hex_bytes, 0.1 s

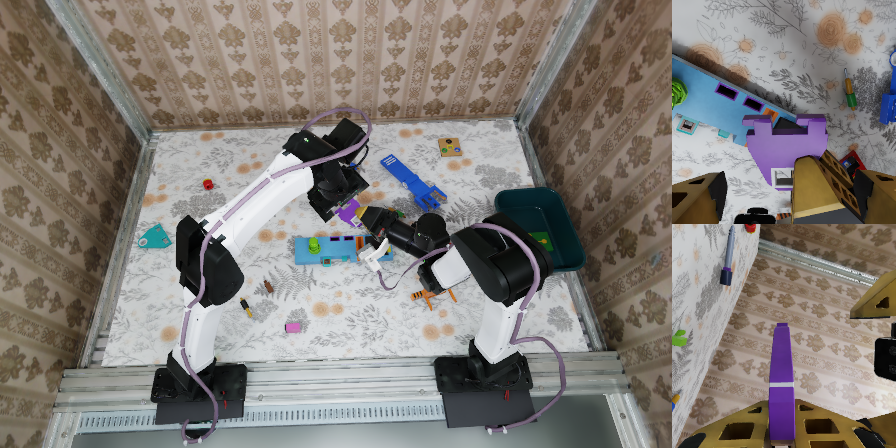R 36 800 482, -82 4 57, -21 -95 -22, 8. L -1 753 484, 21 95 22, 77 -30 56, 67. Camera 939, -2 87 49, 100 2 0

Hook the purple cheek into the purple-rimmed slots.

80480C80A800800800FFF7FE7FD8098008008004A3
